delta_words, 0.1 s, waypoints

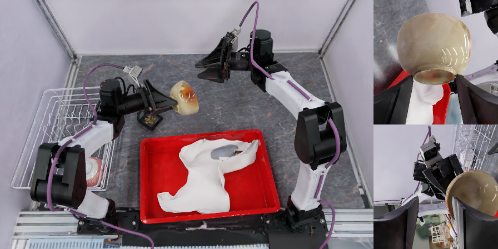R 23 665 567, -98 11 19, 12 99 3, 50. L -77 744 492, 90 14 42, 30 -90 -33, 59. Camera 957, -3 87 48, 100 3 0

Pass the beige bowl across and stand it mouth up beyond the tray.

R left 4 down 3 near 2 tipaway 1 ccw 1 close 1 L right 6 up 23 away 2 tipaway 5 tipright 2 close 40
